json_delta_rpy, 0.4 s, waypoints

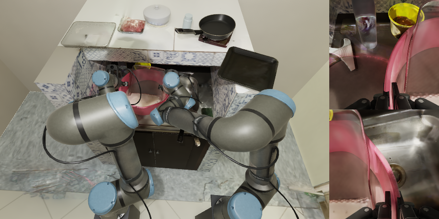R 636 50 140, 51 3 -86, -12 -99 -10, 11. L 658 347 154, 62 -8 -78, -7 -100 5, 7. Camera -106 32 1018, 57 3 -82, 7 -100 1

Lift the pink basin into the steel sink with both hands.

{"right": {"position": {"x": 61.8, "y": -122.9, "z": -1.3}, "rotation": {"roll": 0.3, "pitch": -6.5, "yaw": -0.2}, "grip": 0.00}, "left": {"position": {"x": 60.7, "y": -121.5, "z": -1.1}, "rotation": {"roll": 0.1, "pitch": -7.0, "yaw": 0.1}, "grip": 0.00}}
